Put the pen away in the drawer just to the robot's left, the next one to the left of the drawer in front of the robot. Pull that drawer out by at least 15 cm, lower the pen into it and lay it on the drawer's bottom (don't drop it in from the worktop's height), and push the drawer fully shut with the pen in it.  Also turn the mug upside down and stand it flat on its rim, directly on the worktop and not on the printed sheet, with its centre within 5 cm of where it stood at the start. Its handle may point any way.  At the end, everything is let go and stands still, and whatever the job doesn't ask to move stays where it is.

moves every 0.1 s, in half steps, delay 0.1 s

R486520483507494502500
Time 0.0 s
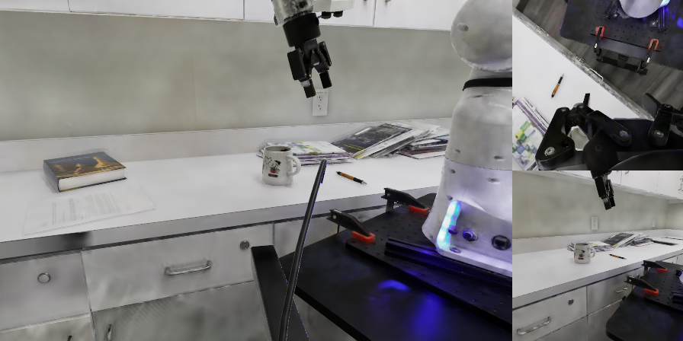C517 R537515443534594497445518419087e597406370

R472538466513488502500
R460556450518482505500
R456564440523480503500
R458564440525478503500
R461562446527478505500
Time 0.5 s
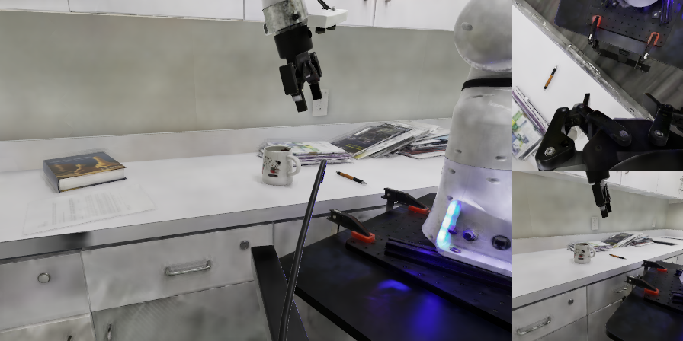C517 R529524435532594508453523415087e596406369

R460562453527478505500
R457562458527478505500
R454562464525480506500
R448564467523476503492
R442568469521474502492
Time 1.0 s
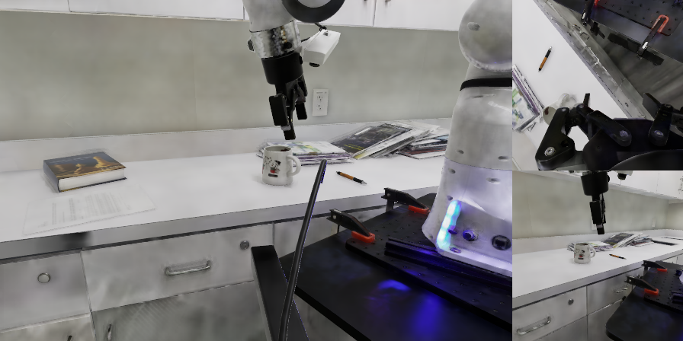C517 R521535426526593527465536413085e592406369

R441566471518474502494
R435570474517474500491
R431572478517472500491
R428568483516472499493
R422570486514474500491
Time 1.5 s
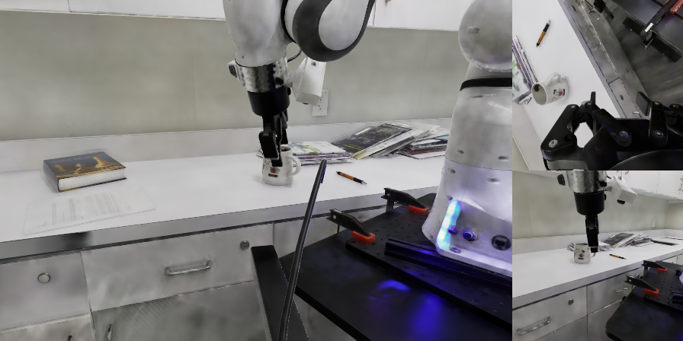C517 R511547421520588544482547414070e581406376

R417572489514474500491
R415572490511474500493
R415574490513474499492
R417574492514474497492
R418572490517474497493
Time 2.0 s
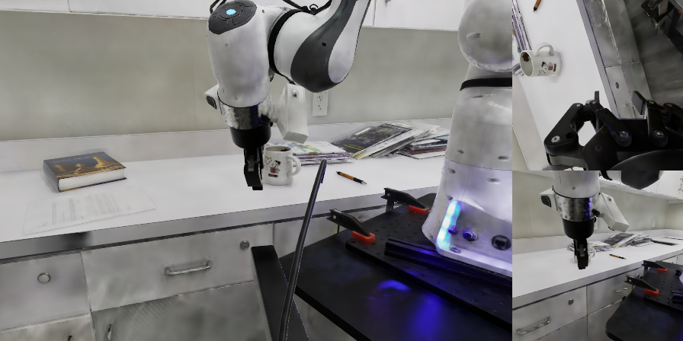C517 R498559419510583555498555417052e564411389

R417574489518474499490
R415576490518472499490
R418576493518474499490
R419580495516480499492
R421582496511484497495
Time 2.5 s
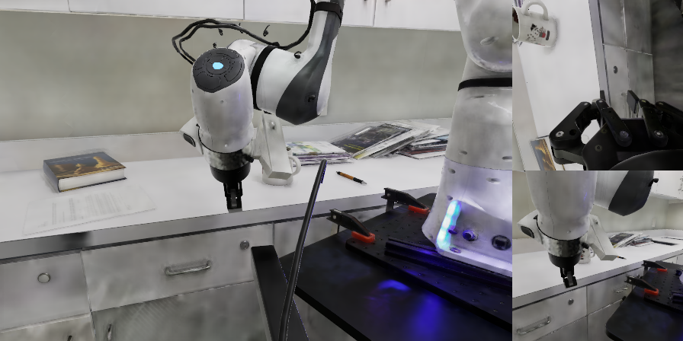C517 R486571416500577564513563423041e547422398

R421580496510488496500
R422582497507494496500
R424584496506496494500
R424584496506498494500
R425588497504498493493
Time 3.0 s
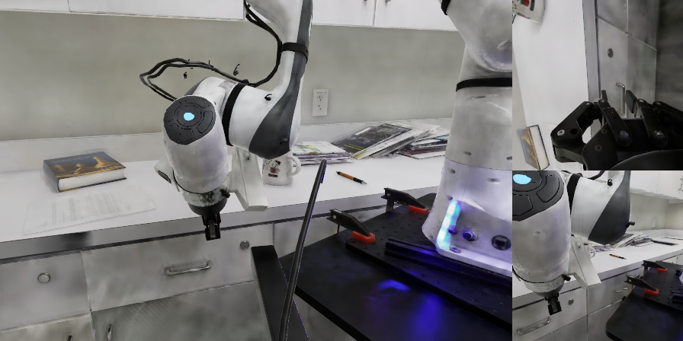C517 R474585414500576565518564426037e533436402

R425588497504498493493
R429584499504498493494
R443566502504498493500
R450556504504496493500
R456546504504496493500
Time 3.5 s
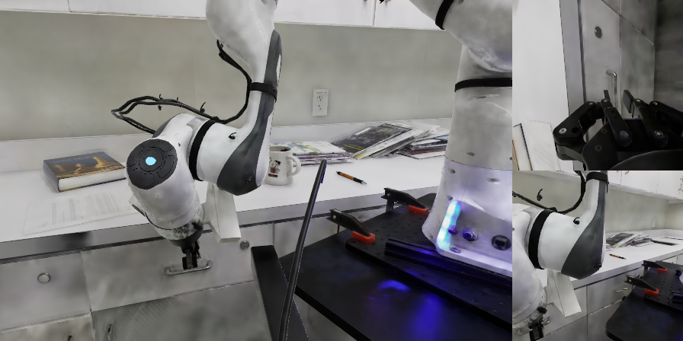C517 R464598412502576565519564425029e523450402

R460540505504496493500
R465534504506496494500
R470530504506496494500
R476524504506498494500
R479520504504498496500
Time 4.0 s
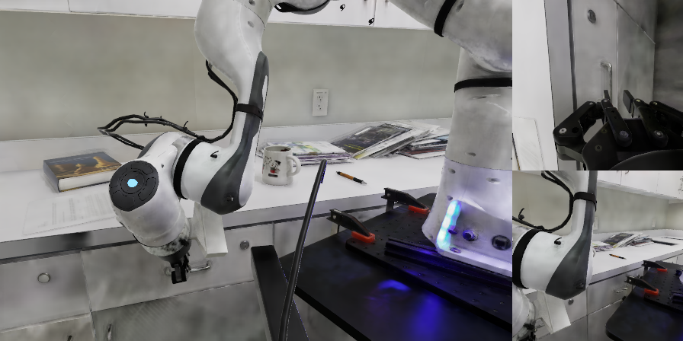C517 R459604411503576565521564426029e519457402

R480518505504498496500
R482516507503498494500
R483516505504498493500
R487512507506498494500
R491508506504498496500
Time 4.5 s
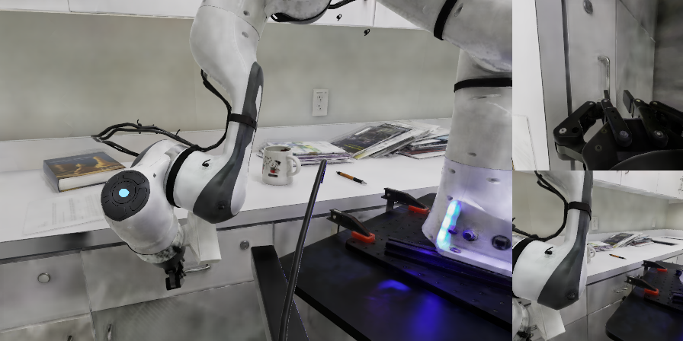C517 R457607411503576565521563426029e518461401

R496504504504498496500
R497500506504498496500
R497498506504498496500
R496498507504498496500
R497498506
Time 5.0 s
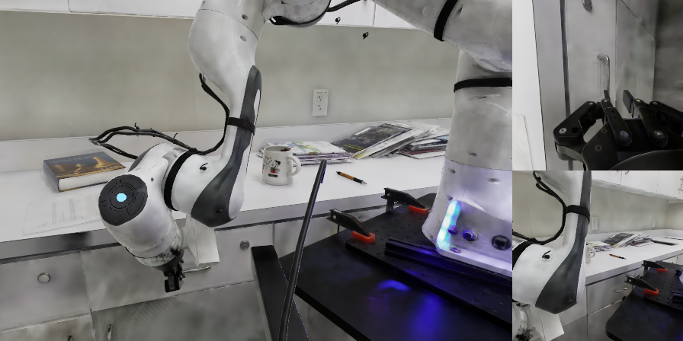C517 R456608412503575566522564427029e517462401

hold
hold
hold
hold
hold
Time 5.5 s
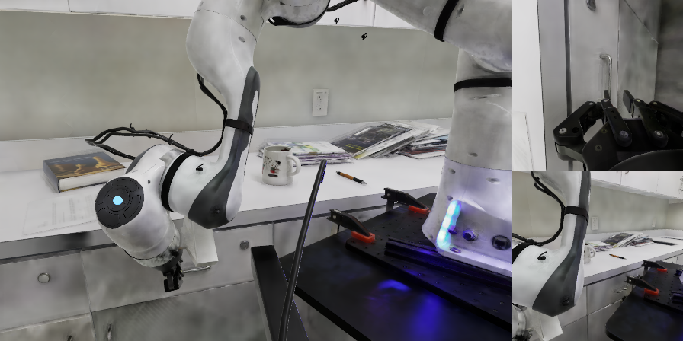C517 R456608412504574567523565427029e517463400

hold
R505518523
R508536545
R508536545
R501540538
R494538528496496504500
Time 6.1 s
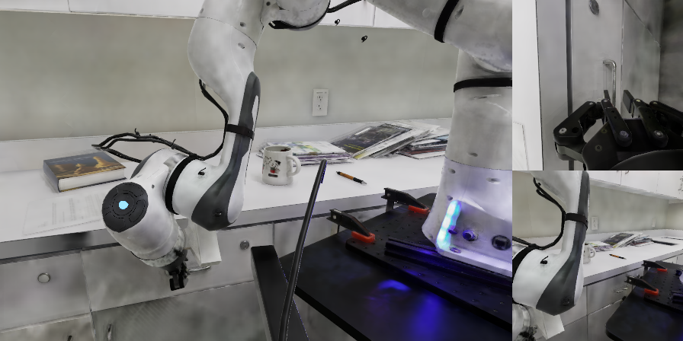C517 R459611418507573568523565428029e517465401

R490538524496496504500
R490538524496496504500
R491530517496496504500
R491522508493496504500
R491514503493496504500
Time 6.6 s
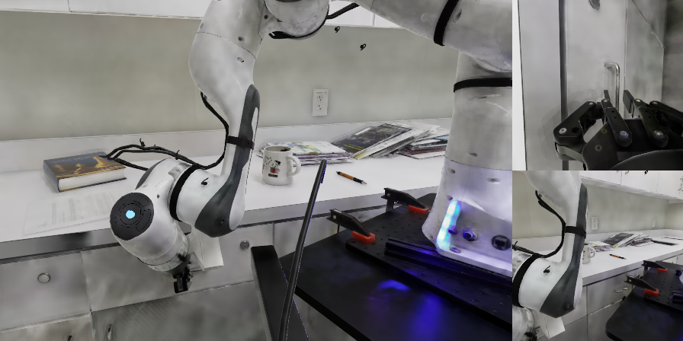C517 R459616422507573569523566428029e516468402

R490510501494496506500
R492508500496496504470
R492508500496494504470
R496508499496496504473
R499506499497498503483
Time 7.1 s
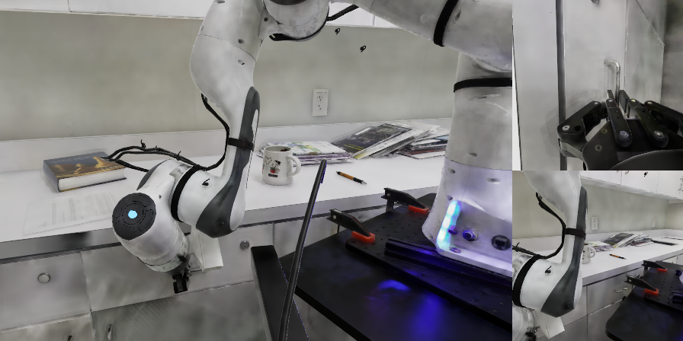C517 R457617422505574567524565428008e516469403

R500500500499500501491
R500500500499500501491
R500500500499500501491
hold
hold
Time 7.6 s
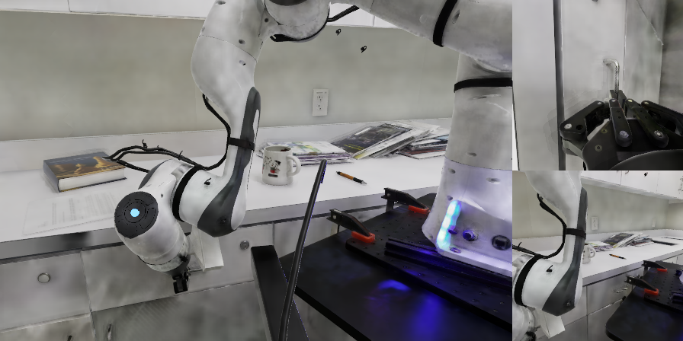C517 R457617422504574567524564427009e516469404

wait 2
R506500486
R510500470
R519500442
R528500414
R536500393
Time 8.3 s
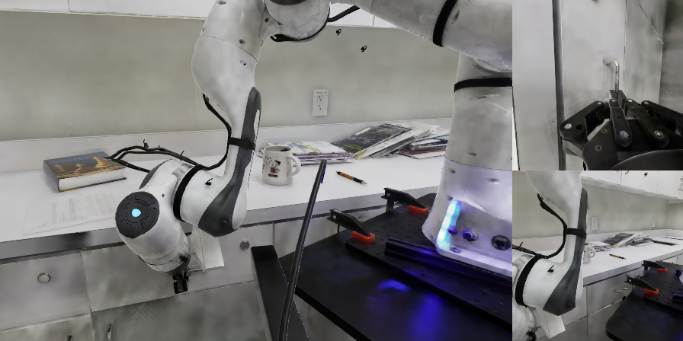C517 R458617421504574567523564427009e516469403

R541500373
R546500363
R543500366
R544500368
R541500373
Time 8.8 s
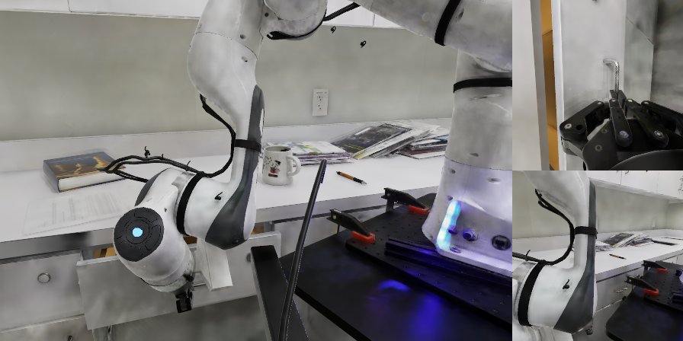C517 R463617404503574567523565428009e515468397

R539500382
R532500407
R528500417
R525502428
R524502435
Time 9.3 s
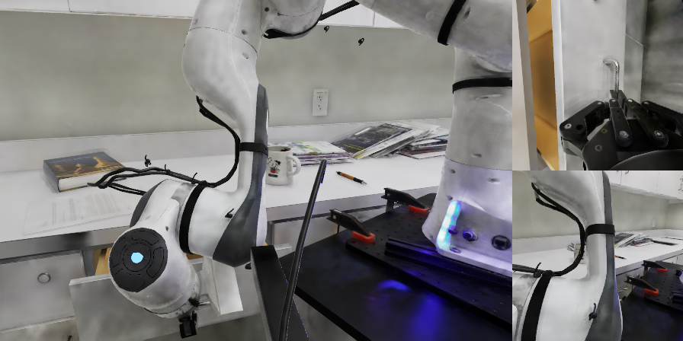C517 R467617391502574567523565428009e514467391

R521502438
R521502441
R521502444
R519502445
R518502447
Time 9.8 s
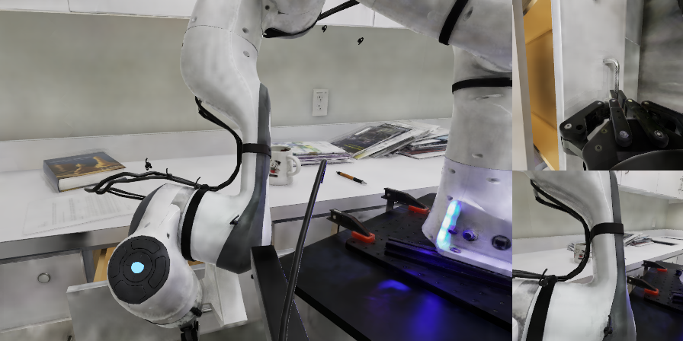C517 R469617386502574567523565428009e513467389

R519502448
R518502449
R516502454
R515502461
R513502465
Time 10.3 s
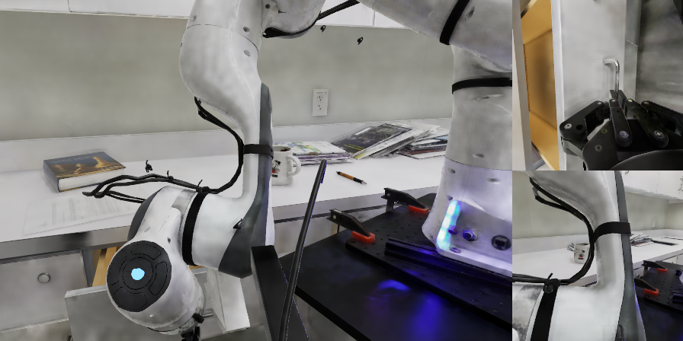C517 R470617383502574567523565427009e513467387

R513502468
R512502469
R512502469
R510502470
R510502476
R506502486
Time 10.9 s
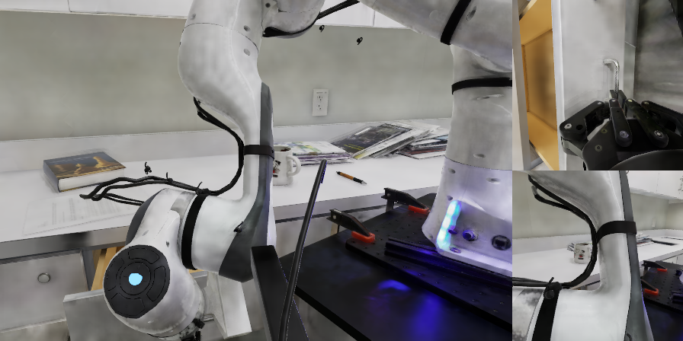C517 R471617379503575566523564427009e513467385

hold
R498502510
R497502517
R497502517
R497502517
R497502517
R497502517
R497502517
R497502517
R496502515501500499517
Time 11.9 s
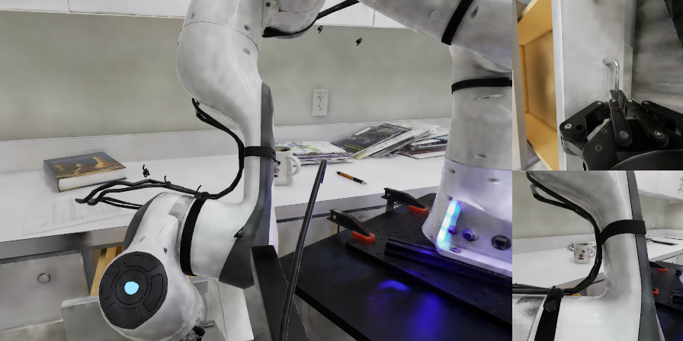C517 R472617377504575566523564427009e513468384

R496502515501500499517
R496502515501500499517
R498498513501500499509
R498492507
R497486506
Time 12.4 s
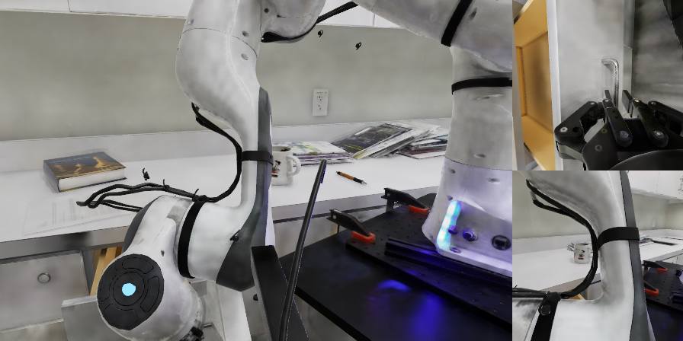C517 R472619378505575566523564426026e512469385

R497486506
R497486506
R497486506
R497486506
R497486506
R497466491500498503500
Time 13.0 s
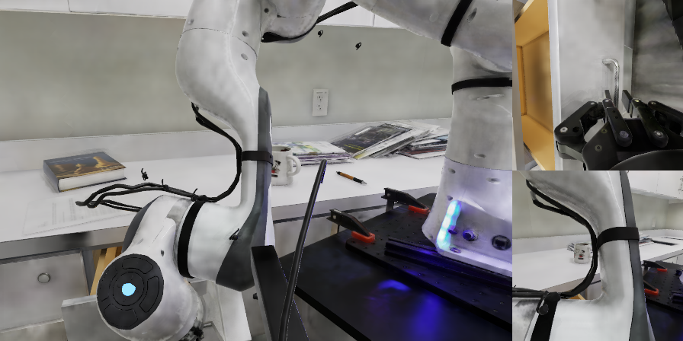C517 R471618378505575566523564427026e513468385

R500446475
R506424475484492507500
R516410476467488509500
R527400490456484512500
R532394505450480515500
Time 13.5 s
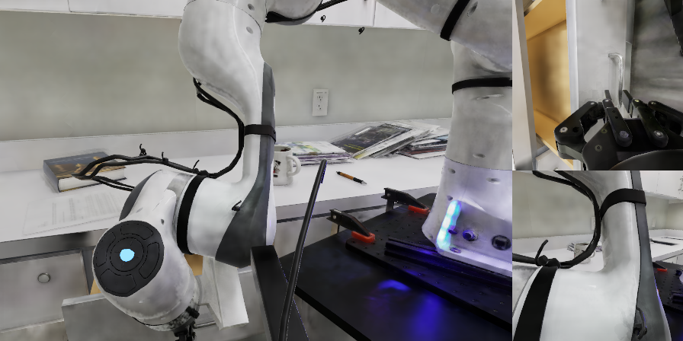C517 R468607376499580560524558422026e518457389

R548396523453488515500
R560398531457494514500
R573404555469510511500
R578406578479520510500
R577418573483524508500
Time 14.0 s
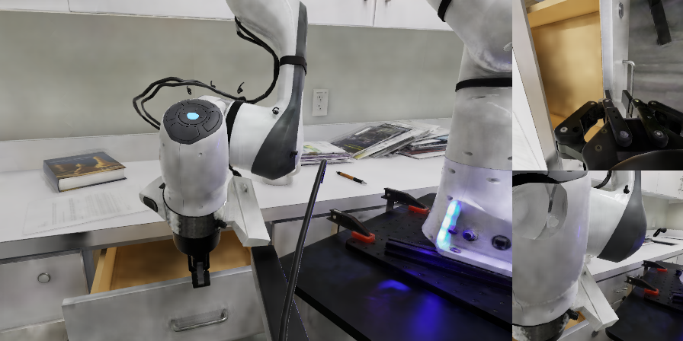C517 R475590387491591540519541411025e533436402

R573430560484526507500
R567438549486526505500
R548454523487520504500
R545458523487518504500
R546462528487520504500
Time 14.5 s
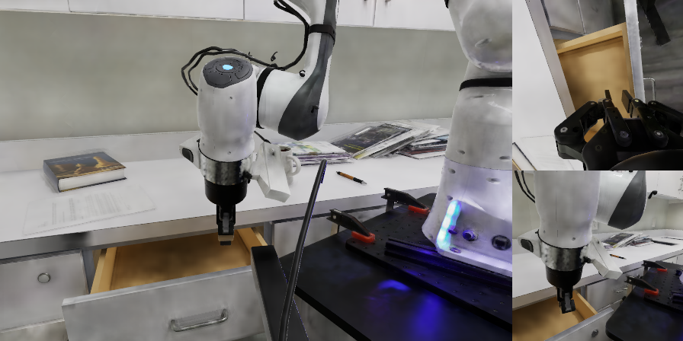C517 R485580401495593537505537407025e547424405

R552460539486522505500
R541468527489518505500
R543468533489518505500
R546470536487520507500
R550468543487522507500
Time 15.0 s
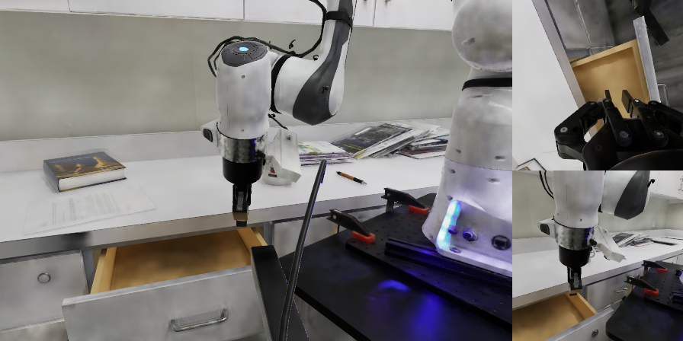C517 R494576411498594534493534406025e556418404

R538474530489516508500
R541476533489518508500
R545478535489520508500
R552478545487522507500
R538482530490516507500
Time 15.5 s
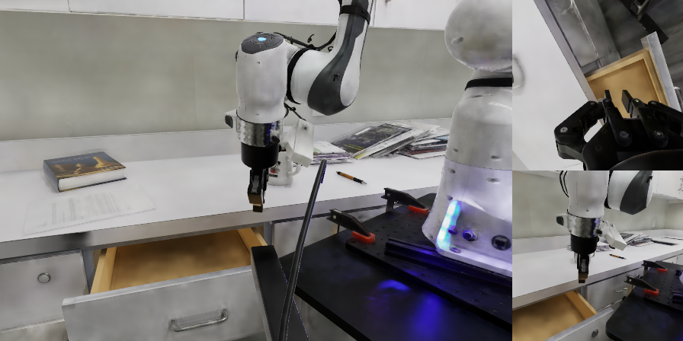C517 R503573421501595531481530407025e563414403

R541484533489518508500
R542484535489520508500
R550486543489522508500
R538486533491516508500
R539488537490518510500
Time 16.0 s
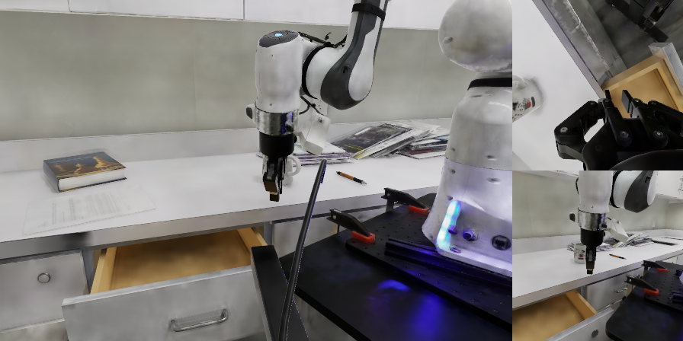C517 R513571432503596527469527409025e569412403

R540488539490520510500
R547486549490522510500
R535488536490518510500
R536488537490518510505
R539488540490520510505
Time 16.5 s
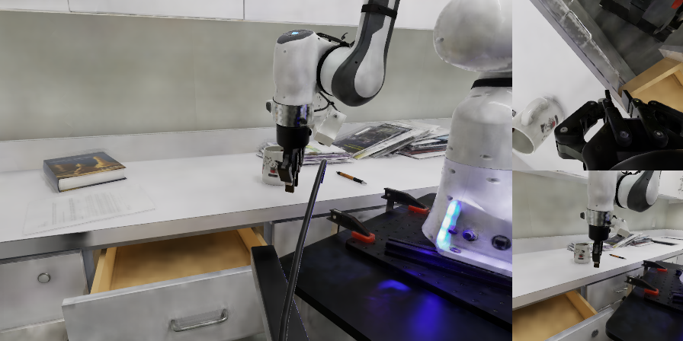C517 R523570442505597523458523412027e574411404

R546488550490522510500
R533488540493516510500
R536488543494516511500
R538488544494518511500
R544488554493522510500
